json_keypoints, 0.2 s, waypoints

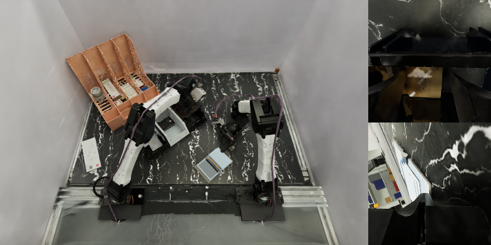R 227 -162 12, -50 70 -51, 31 -40 -86, 0. L 443 19 34, 28 -25 -93, -79 -60 -8, 66. Camera -182 10 962, 51 1 -86, 0 -100 -2
{"right": {"points": [286.2, -246.7, 73.4, 223.6, -158.2, 21.1, 229.9, -166.1, 3.9]}, "left": {"points": [409.2, 48.6, 145.1, 408.8, -7.3, 30.5, 477.3, 44.9, 37.3]}}

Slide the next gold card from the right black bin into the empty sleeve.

{"right": {"points": [287.4, -247.1, 70.3, 225.4, -159.1, 16.3, 232.3, -167.0, -0.7]}, "left": {"points": [408.8, 47.3, 151.7, 409.4, -9.4, 37.6, 477.8, 41.5, 44.8]}}
